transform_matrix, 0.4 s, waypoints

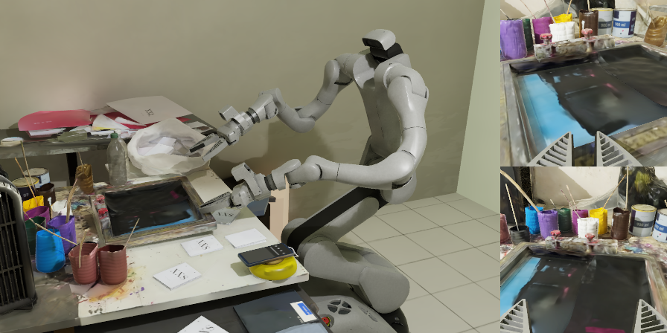R 499 -151 192, 88 16 -44, 18 -98 0, 103. L 543 60 64, 83 -38 -41, -42 -91 0, 20. Base. Camera 972 1638 812, -33 -88 -34, -94 35 0
right matrix: 0.433 0.179 0.883 0.499 0.078 -0.984 0.161 -0.151 0.898 0.000 -0.440 0.192; gripper: 0.103
left matrix: 0.376 -0.422 0.825 0.543 -0.173 -0.907 -0.385 0.060 0.911 0.002 -0.413 0.064; gripper: 0.020
base: 0.000 0.000 0.000

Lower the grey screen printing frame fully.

right matrix: 0.435 0.179 0.883 0.499 0.078 -0.984 0.161 -0.151 0.897 -0.001 -0.442 0.192; gripper: 0.104
left matrix: 0.374 -0.422 0.826 0.542 -0.175 -0.907 -0.383 0.059 0.911 -0.002 -0.413 0.065; gripper: 0.019
